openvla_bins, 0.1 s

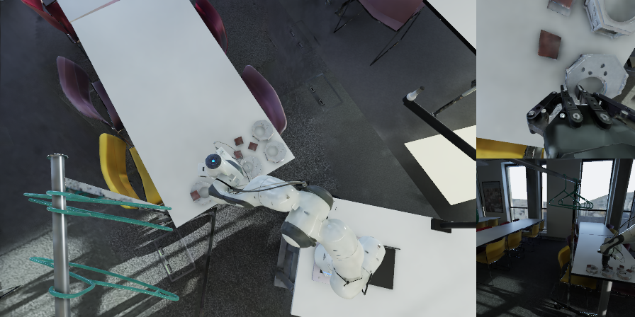R -104 102 1435, 0 26 97, 69 70 -19, 23. Camera 1442, 0 -26 -97

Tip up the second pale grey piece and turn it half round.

128 128 128 128 128 128 0
